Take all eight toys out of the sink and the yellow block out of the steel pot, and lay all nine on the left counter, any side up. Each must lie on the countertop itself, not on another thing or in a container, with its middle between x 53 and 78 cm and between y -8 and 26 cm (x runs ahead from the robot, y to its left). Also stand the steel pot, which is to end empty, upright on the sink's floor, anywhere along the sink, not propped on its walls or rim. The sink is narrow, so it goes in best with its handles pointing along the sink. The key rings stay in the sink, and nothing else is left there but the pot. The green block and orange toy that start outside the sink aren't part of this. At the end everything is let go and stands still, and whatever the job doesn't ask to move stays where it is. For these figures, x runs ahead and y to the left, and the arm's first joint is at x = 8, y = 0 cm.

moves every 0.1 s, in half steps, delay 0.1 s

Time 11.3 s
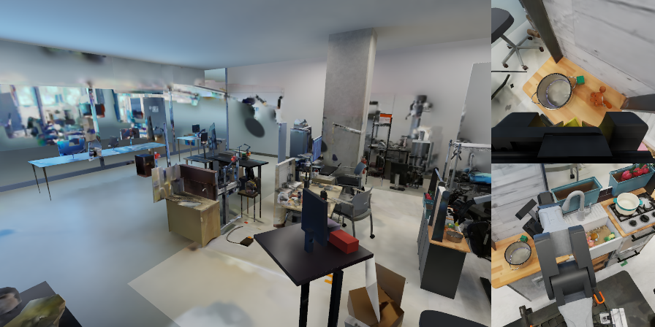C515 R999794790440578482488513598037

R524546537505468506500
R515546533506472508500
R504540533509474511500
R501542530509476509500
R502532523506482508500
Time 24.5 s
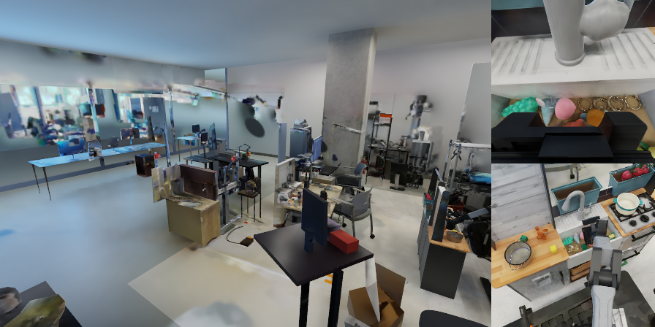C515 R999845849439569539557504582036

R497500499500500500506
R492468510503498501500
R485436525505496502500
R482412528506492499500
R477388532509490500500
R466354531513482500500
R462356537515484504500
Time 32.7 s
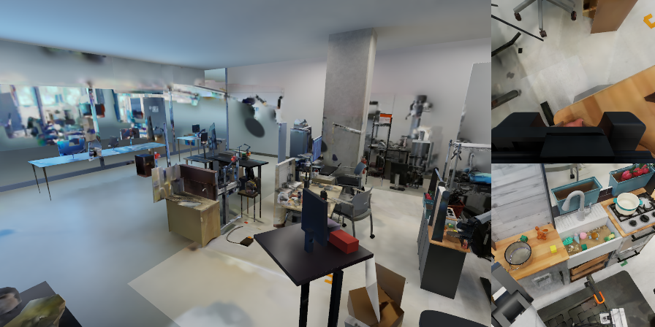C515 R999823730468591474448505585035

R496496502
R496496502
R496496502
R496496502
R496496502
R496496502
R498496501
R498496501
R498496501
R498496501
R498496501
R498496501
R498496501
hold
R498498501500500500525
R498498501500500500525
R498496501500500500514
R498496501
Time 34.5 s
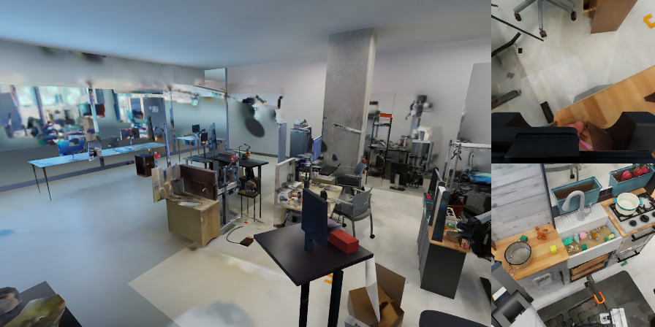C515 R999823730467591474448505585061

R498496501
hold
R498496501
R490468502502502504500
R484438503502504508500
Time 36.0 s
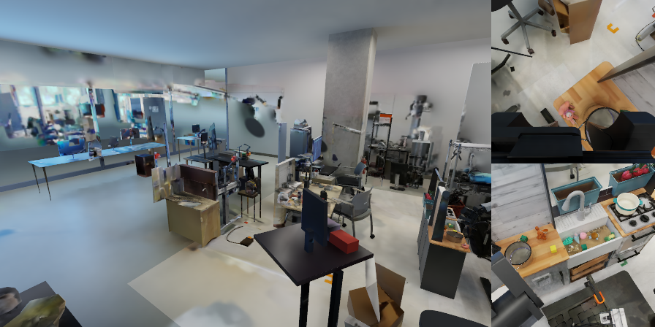C515 R999793742455588488471499596060

R537490567505528502500
R534486570507528506500
R540482578507532506500
R533480566504526505500
R535484572507530506500
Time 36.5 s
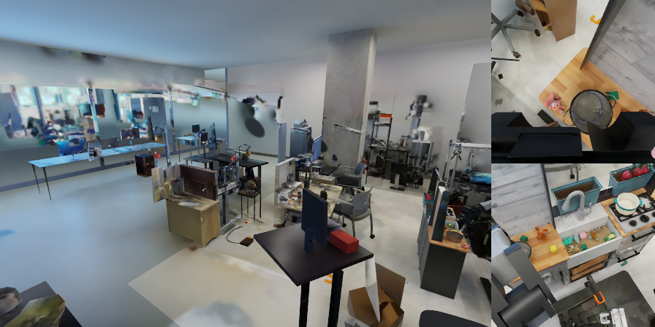C515 R999795755453588497488497599060

R535488572507532506500
R541492574507534506500
R546494585507536506500
R550496589507540506500
R547494584507538506500
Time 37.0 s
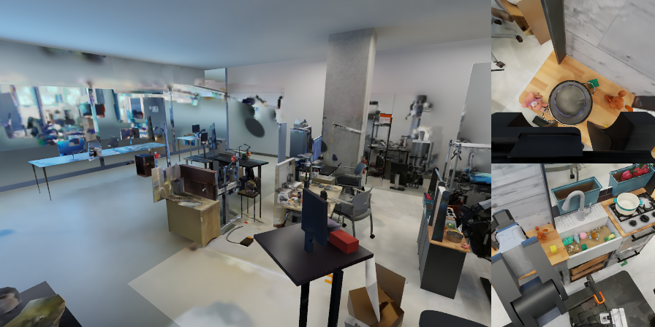C515 R999797771451586510509494599060

R546496582507538506500
R546496580507538506500
R546498576505536506500
R551504578504538505500
R554510579504540505500
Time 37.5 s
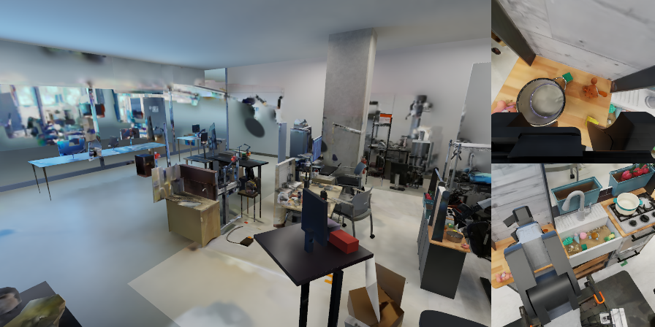C515 R999799785450584523529491595060

R551514573503538503500
R555524572503538501500
R559534570502538499500
R558542568502536499500
R563552570499538498500
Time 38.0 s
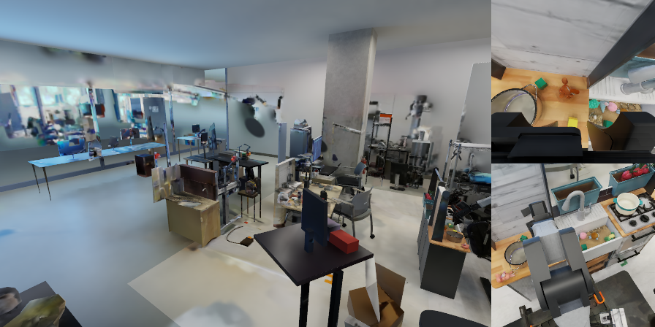C515 R999798801452579537550489586060

R564556572499538498500
R559550576500538500500
R553540581503538503500
R548534586506536504500
R550532585506536504500
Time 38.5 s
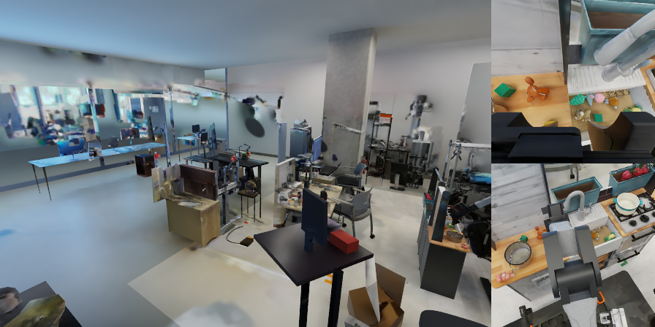C515 R999805815461579547567489573060

R539528561503528503500
R543534560501528502500
R543536564502528504500
R549540574503530503500
R546538558503524501500
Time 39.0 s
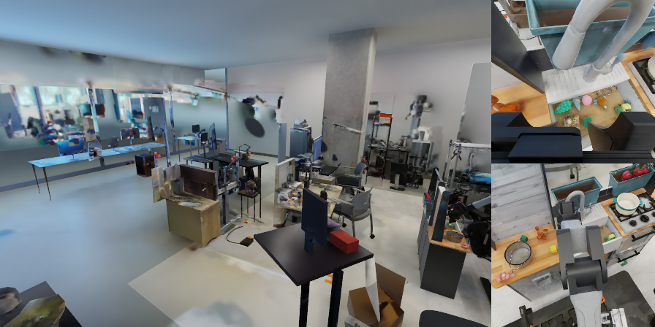C515 R999809828467577555579490561060

R550544556500524500500
R548548557500524500500
R551554563500524500500
R551552549497522499500
R555556547497522497500
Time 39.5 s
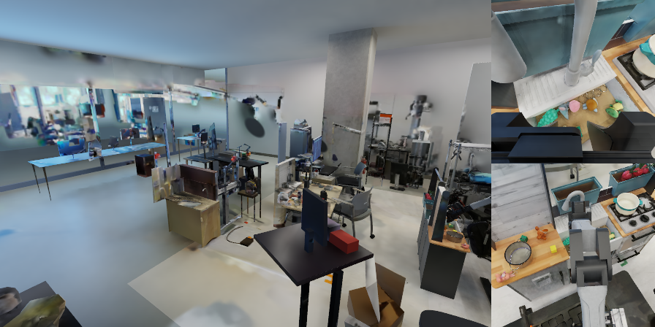C515 R999815841473575561586490550060

R550556547497520497500
R545552545499518498500
R541544532499514498500
R539540526499512498500
R532536523497510499500
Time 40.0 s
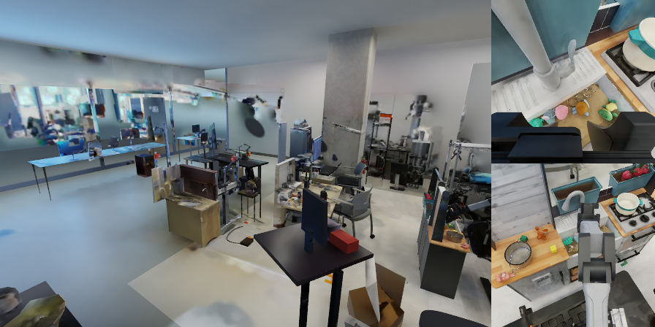C515 R999822850479575563591491541060

R528536522497508499500
R528536518497508499500
R526534512497506499500
R523534507
R520536504
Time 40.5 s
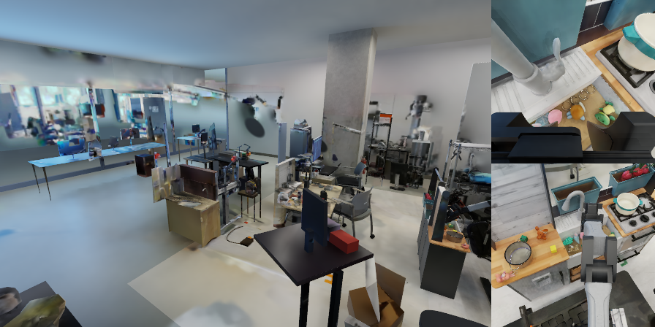C515 R999824854481575564592491539060

R519540502
R520542500
R521538497
R519532498
R515526500
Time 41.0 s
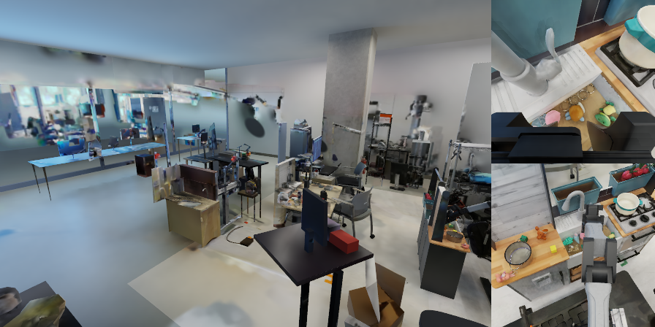C515 R999827855481575564592491538060

R515522500
R514524498
R515524495
R514522496
R510516498
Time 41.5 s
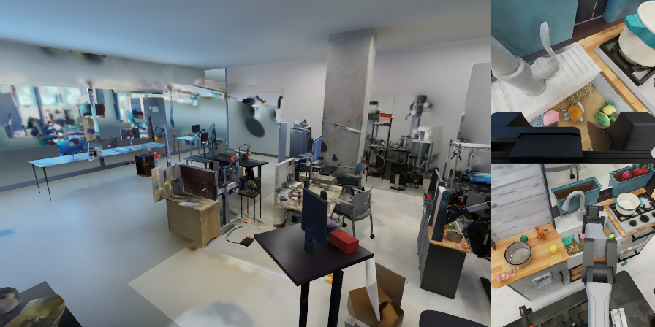C515 R999829855482575563592491538060

R504508498
hold
R496496502
R496496502
R496496502
hold
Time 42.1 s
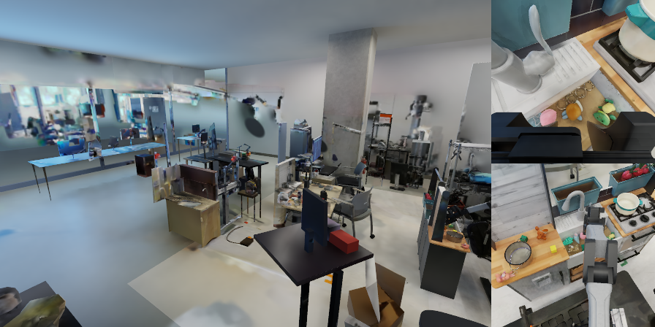C515 R999830855482576563592491537060

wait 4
R499514507504498505506
R500528515509498511506
R501542522517496518500
R511558519519494522500
R521562497506496513500
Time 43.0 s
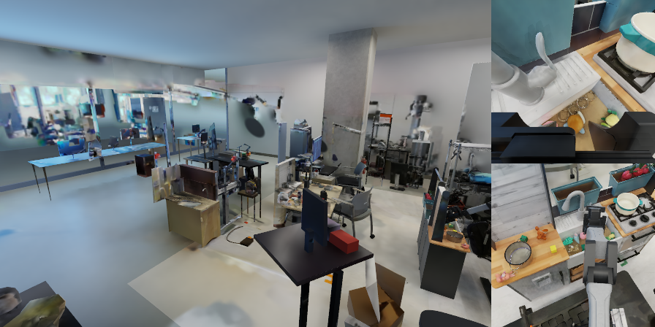C515 R999830861474565572593495538066

R524574485499496507500
R514568487503496507500
R504556494506496508500
R505544491503498505500
R506534495
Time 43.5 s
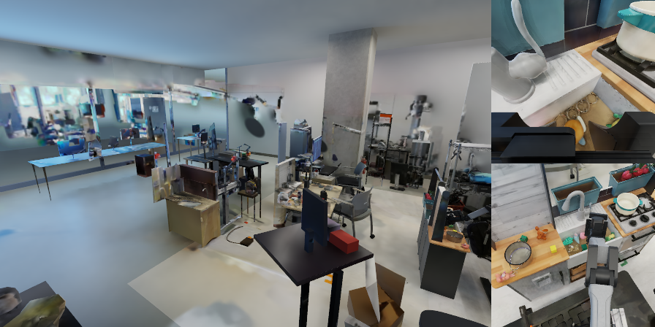C515 R999839862468557576592499539066

R504516505
R501506511
R501504513
R504510509
R504516505
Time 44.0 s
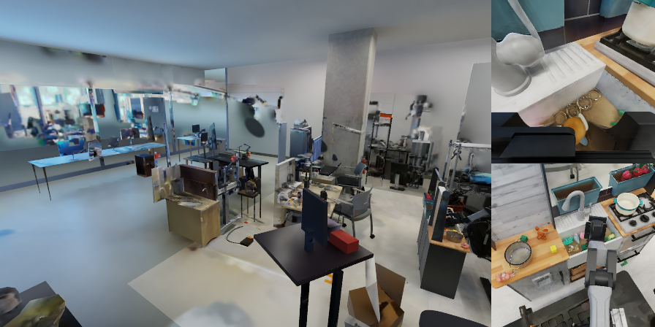C515 R999843863467556576592500540066

R508516503
R508514503500502500500
R508508503
R508504503
R508502503
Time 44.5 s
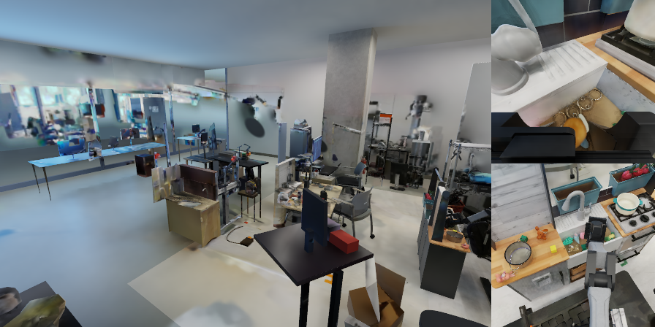C515 R999845863467556576592500540066

R508502503
R508502503
R506502504
R505502502
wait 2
R497500499500500500495
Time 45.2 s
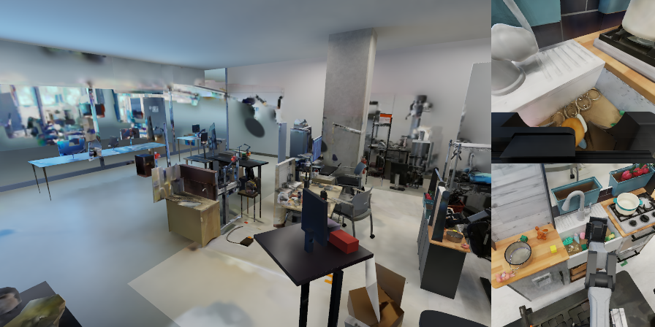C515 R999845863468556576592500539066

R497500497500500500495
R497502497500500500492
R497502497500500500492
R497502497500498500495
R495502498500498500492
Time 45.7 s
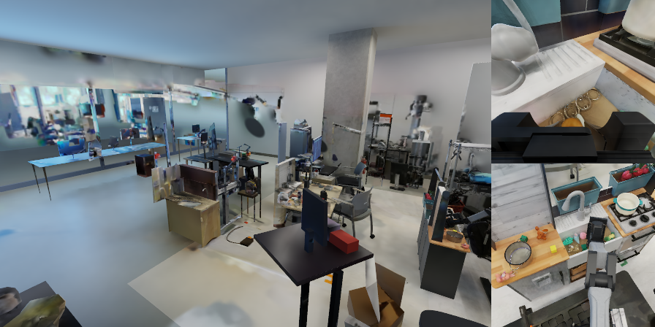C515 R999845863468556576592500539050

R497502497500498500492
R497502497500500500492
R497500499500500500492
R497500499500500500492
R496500500500500500492
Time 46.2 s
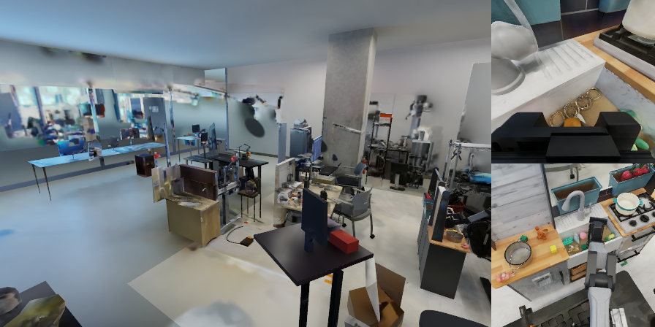C515 R999846863468556576592500539031

R496500500500500500495
R497500499500500500492
R497498499500500500495
R493466510501498502495
R488434521504496505506
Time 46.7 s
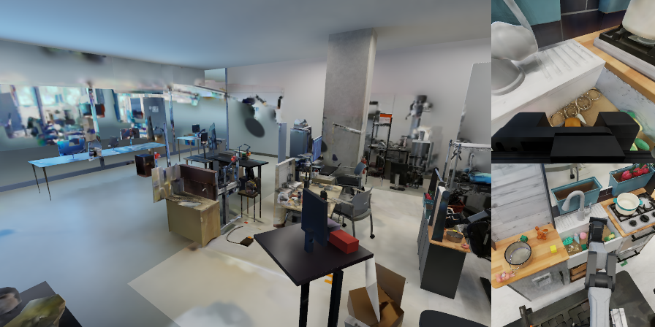C515 R999846863468556576592500539027

R485412520503492503500
R482392519503488503500
R468364506503480503500
R457346493504474505500
R446358474504470505500
R440378461504468505500
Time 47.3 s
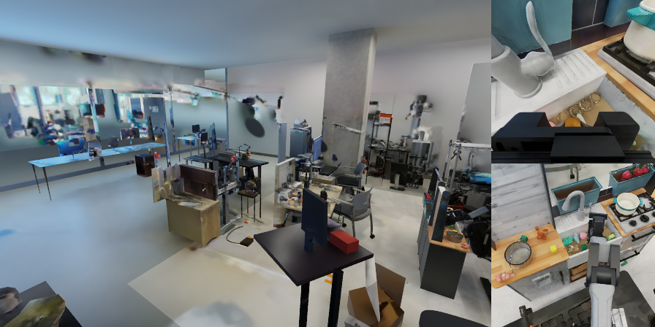C515 R999834860462559571589502546027

R434400447502468504500
R445430457501474502500
R445434453501474502500
R448428449501472502500
R445416442501470502500
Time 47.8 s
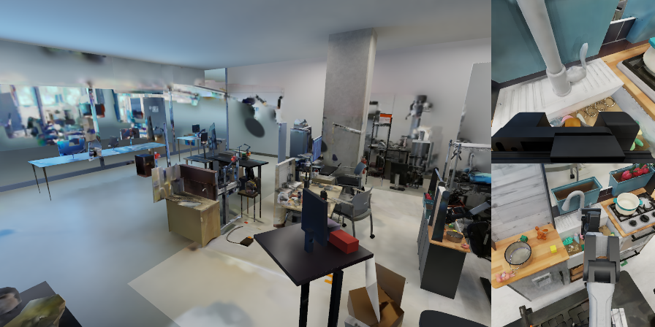C515 R999826849451561562580504559027

R452416463503476503500
R446414459504474505500
R446418450503474503500
R444422435501470502500
R454430453503476503500
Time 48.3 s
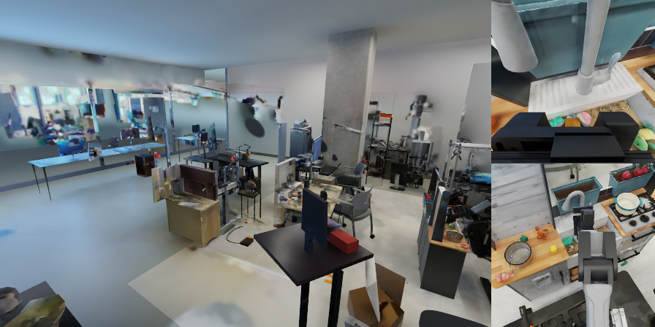C515 R999819841443562554572506569027

R451426452503476503500
R453426447502478504500
R449420437502476504500
R455426455503480505500
R452432447502482504500
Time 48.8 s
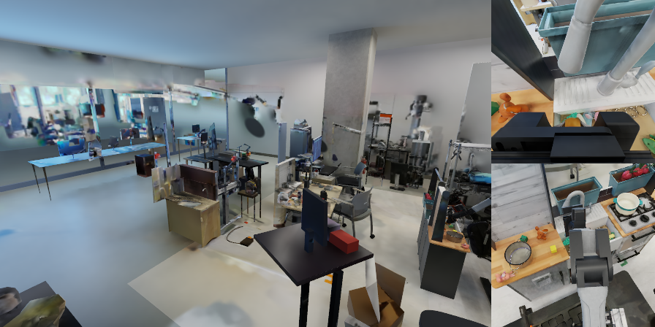C515 R999814830437564544562508578027

R455442439501484502500
R453448427500486500500
R449464422501488502500
R454478429501494502500
R466486445
